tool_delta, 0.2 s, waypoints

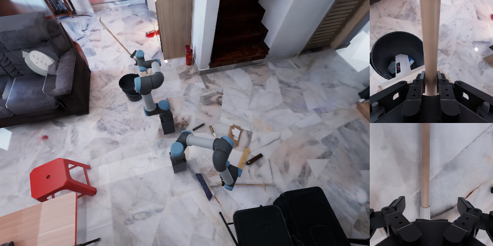R 381 1816 373, 1 93 -37, 1 -37 -93, 85. L -517 1293 1540, -32 80 50, 58 -26 78, 17. Camera 1918, 0 86 51, 100 0 0

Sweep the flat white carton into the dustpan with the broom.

R500500500500500500501 L513496501499496498483
